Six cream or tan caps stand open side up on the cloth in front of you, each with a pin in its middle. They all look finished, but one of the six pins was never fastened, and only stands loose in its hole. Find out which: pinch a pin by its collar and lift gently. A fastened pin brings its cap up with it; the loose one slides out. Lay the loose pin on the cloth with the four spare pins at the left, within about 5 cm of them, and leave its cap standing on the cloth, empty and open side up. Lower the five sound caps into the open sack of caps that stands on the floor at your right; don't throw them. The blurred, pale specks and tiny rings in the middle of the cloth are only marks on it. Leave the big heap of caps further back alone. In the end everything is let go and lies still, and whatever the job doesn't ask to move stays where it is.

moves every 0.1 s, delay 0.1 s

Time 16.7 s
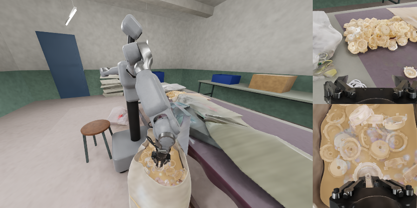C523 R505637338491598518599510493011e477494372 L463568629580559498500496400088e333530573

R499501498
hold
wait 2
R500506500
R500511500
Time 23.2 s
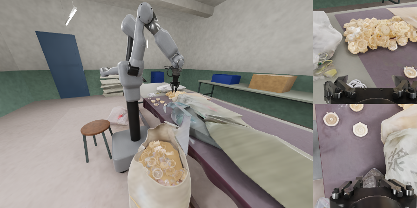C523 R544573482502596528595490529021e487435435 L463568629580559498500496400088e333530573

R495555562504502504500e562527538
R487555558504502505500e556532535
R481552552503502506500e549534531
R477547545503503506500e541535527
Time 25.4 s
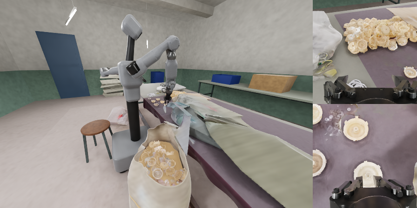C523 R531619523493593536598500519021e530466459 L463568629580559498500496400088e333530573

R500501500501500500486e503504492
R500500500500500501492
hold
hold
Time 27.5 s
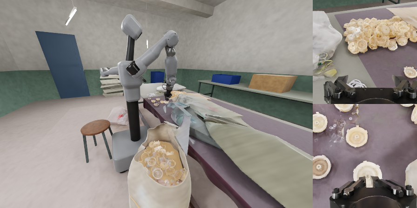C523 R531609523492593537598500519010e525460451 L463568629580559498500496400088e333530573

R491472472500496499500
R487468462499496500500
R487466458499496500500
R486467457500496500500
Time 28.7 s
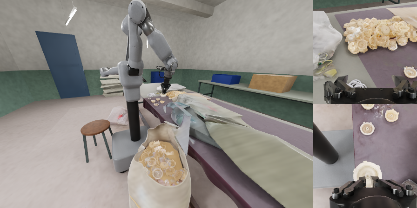C523 R517571472486594532592501539010e472439414 L463568629580559498500496400088e333530573

R490469456500497499500
R491469456500496498500
R497482474
R502495493
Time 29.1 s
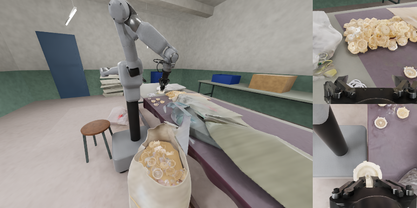C523 R512560455485594531590500544010e453439410 L463568629580559498500496400088e333530573

hold
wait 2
R504498496500501499500e499501499
R518492483500503496500e494505493
R534485463501506492500e487512484
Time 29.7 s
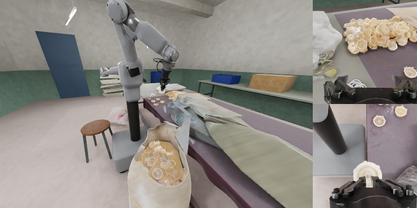C523 R514558452487594531590499543010e450440409 L463568629580559498500496400088e333530573

R545480441502510489500e481519476
R546480419501513488500e478526471
R539484400500515488500e476531468
R526493385500516490500e477537467
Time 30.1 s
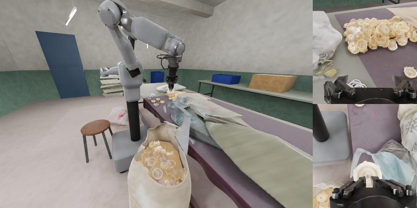C523 R530552425504594533594485531010e443448399 L463568629580559498500496400088e333530573

R509505377499517493500e480541467
R491519377498518497500e483543469
R475531385498516500500e486544472
R464540399498514503500e491542476
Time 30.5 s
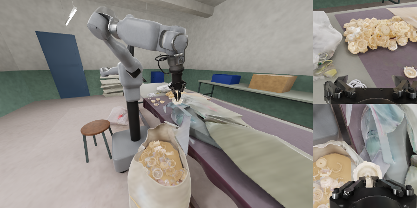C523 R531557376518595527597479510010e436465386 L463568629580559498500496400088e333530573

R460543416498512506500e495537480
R461539435498510506500e499532484
R469531454499507505500e499524489
R480518474500504503500e500514494
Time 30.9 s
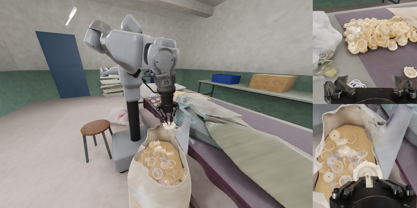C523 R517573346514597522599486497010e434478378 L463568629580559498500496400088e333530573

R494507490e501506497
R499501497
hold
hold
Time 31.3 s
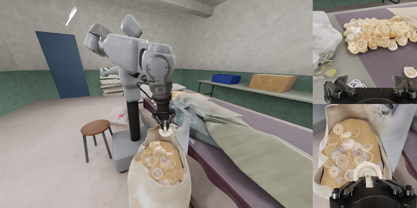C523 R512577339512597521599489493010e434482377 L463568629580559498500496400088e333530573

hold
R501506500
R502512501
R503514502
R502514501
R502514501
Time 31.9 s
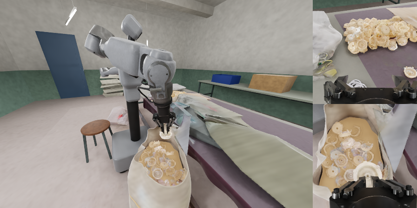C523 R513582339512597521599489493010e435483376 L463568629580559498500496400088e333530573

R503514501
R503514501
R502512501
R502512501
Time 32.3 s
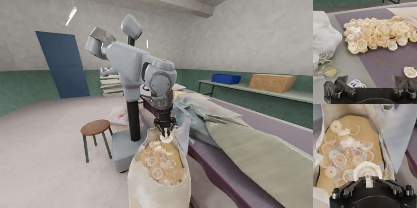C523 R514587340512597521599489494010e436486375 L463568629580559498500496400088e333530573

R502513500
R502514501
R502514500
R503514500
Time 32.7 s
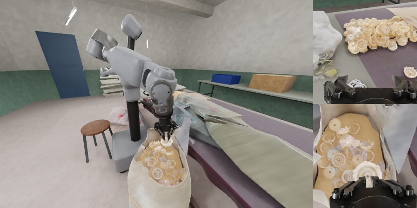C523 R514592340512597521599489494010e437487374 L463568629580559498500496400088e333530573

R503514500e499513496
R502514500e498515496
R503511501
R503512501
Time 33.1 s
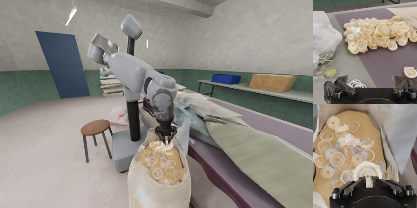C523 R515598340512597521599489494010e438492372 L463568629580559498500496400088e333530573

R502513500
R502514500
R502514500e499515497
R502515500e498516497
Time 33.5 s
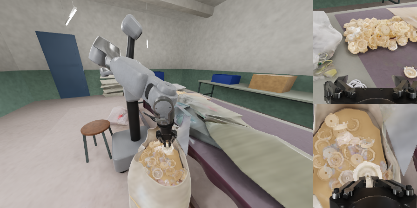C523 R516603340512597522599489494010e439494371 L463568629580559498500496400088e333530573

R504514501
R503514500
R502511500
R501511500
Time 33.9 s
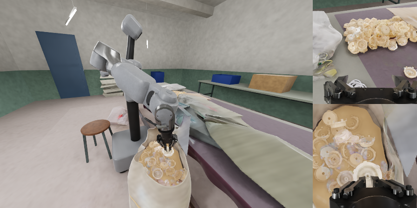C523 R517610340512597522599489494010e440500370 L463568629580559498500496400088e333530573

R502513500e500512498
R502515500e501514498
R503514500
R502514500
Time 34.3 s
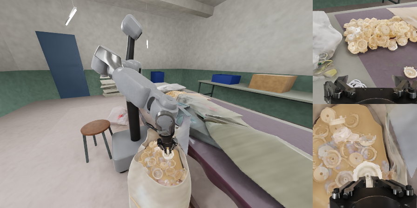C523 R518615341512597522599489494010e441503369 L463568629580559498500496400088e333530573

R502514500
R502514500
R502511499
R501512499
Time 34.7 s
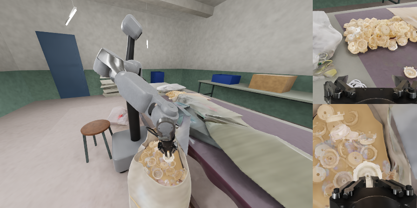C523 R518621341512597522599489493010e443506369 L463568629580559498500496400088e333530573

R501513500e501512499
R501514500e501513499
R503514500
R502514500
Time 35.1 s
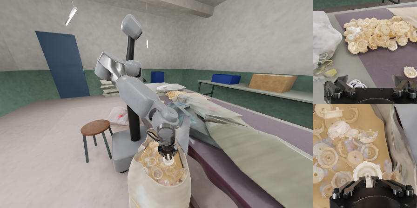C523 R519626341512597522599489494010e444509368 L463568629580559498500496400088e333530573

R502514500
R501515499
R501512499
R500511500
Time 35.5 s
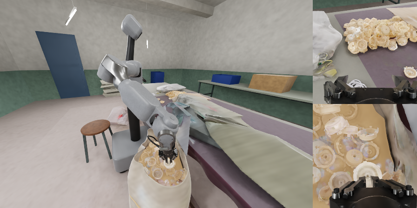C523 R519632341512597521599489493010e447512368 L463568629580559498500496400088e333530573

R501513500
R501514500
R501514500e503511500
R500514500e502512500
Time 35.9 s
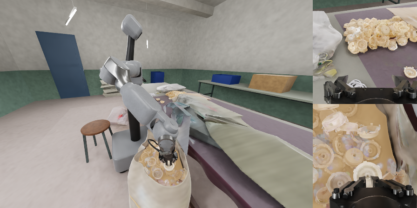C523 R520638341512597521599489493010e449514368 L463568629580559498500496400088e333530573

R501514500
R501514499
R502511500
R500510499
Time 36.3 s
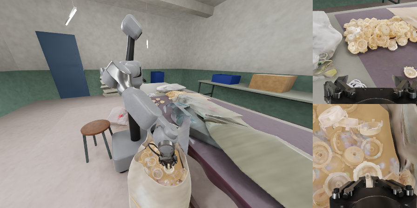C523 R520643341512597522599489493010e451518368 L463568629580559498500496400088e333530573

R500510499
R500506499500500500511
R501501500500500500511
R501499500500500500508
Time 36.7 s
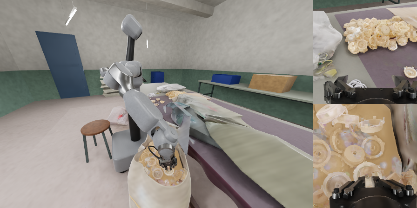C523 R520646341512597522599489493015e453519368 L463568629580559498500496400088e333530573

hold
hold
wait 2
R497488502
R494476503500498501500
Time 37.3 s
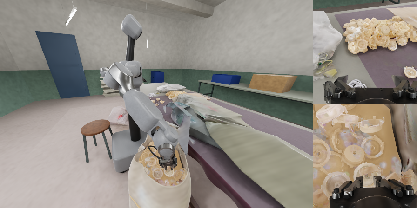C523 R520646341512597522599489493020e453519367 L463568629580559498500496400088e333530573

R491463512500496501500
R492454521500495501500e468479505
R492453529501494501500
R496455534501494500500
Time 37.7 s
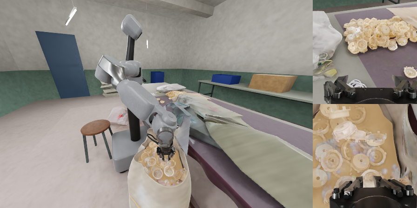C523 R516632345509597522600492497020e443512368 L463568629580559498500496400088e333530573

R496457538500494500500
R496458540500494501500
R497460542501494501500
R498462542501494501500
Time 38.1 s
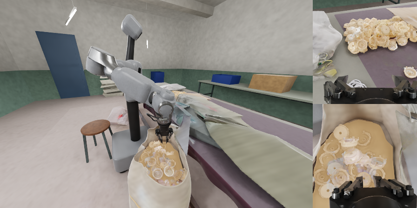C523 R513612361505597523600493506020e432503372 L463568629580559498500496400088e333530573

R497463542501494501500
R498463543500494501500e492471509
R497464543500494501500e495465510
R496465544500494501500
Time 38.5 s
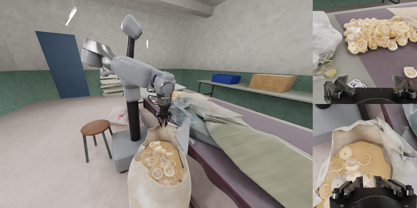C523 R512596378502597524599494514020e427494375 L463568629580559498500496400088e333530573

R496465544500494501500
R497465545500494501500e501468512
R498466544500494501500e506461514
R496468543500494502500
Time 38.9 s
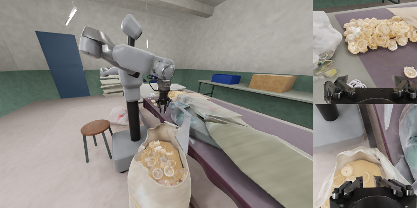C523 R511581396499597525598495521020e426483379 L463568629580559498500496400088e333530573

R497468544500494502500
R498468544500494502500e507469514
R498468544500494501500e510462518
R497469542499494502500
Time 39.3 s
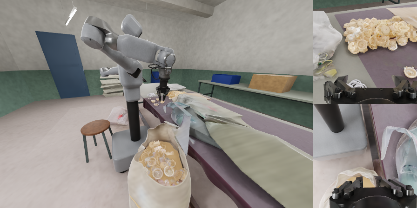C523 R510567415495597526596498529020e428472384 L463568629580559498500496400088e333530573

R498469544499495502500
R499470545499494501500e511470518
R499483526500496500500e506474518
R498497504
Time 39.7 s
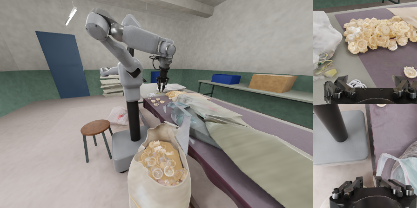C523 R509555432491596525593500536020e432462389 L463568629580559498500496400088e333530573

hold
hold
hold
R501499501e501498502
R505499505500500499500e504493504
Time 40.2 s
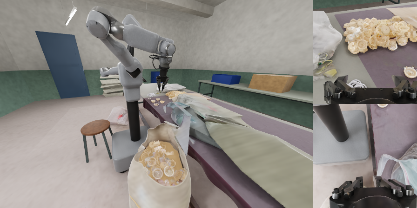C523 R509555433491596525593500536020e432459391 L463568629580559498500496400088e333530573

R511498510499501498500e509486509
R516498515499501497500e515480513
R519499520498501497500e520475518
R522501525498501497500e527471522
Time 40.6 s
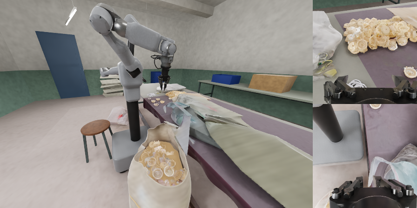C523 R514554437494597525594497535020e435455394 L463568629580559498500496400088e333530573

R525505530498500497500e533470527
R526509535498499497500e540470531
R525514542499498497500e545471535
R523521547499498498500e550475539
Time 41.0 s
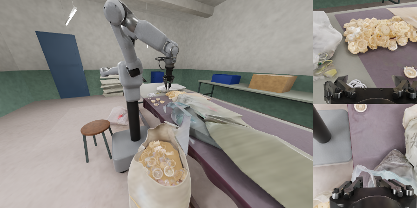C523 R526556453501597523593491534020e451441407 L463568629580559498500496400088e333530573

R518528551499498499500e556480542
R512534555500497500500e559486544
R504540557500496501500e561493545
R496546558501496502500e563501546
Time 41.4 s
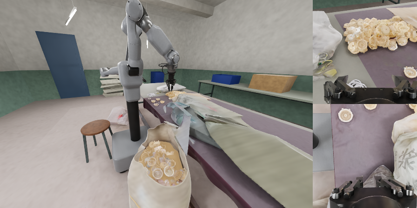C523 R534567476503597524592488537020e473434425 L463568629580559498500496400088e333530573

R486549557502496503500e562508546
R477551555502497505500e560516545
R470551552503498506500e557522543
R464549548503498506500e553527540
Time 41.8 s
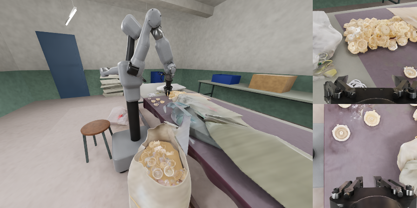C523 R529587500499596529591489540020e497438443 L463568629580559498500496400088e333530573

R459544542502498506500e547530536
R457539537502499507500e541532532
R458533531502500507500e534532528
R462527525502500505500e528529523
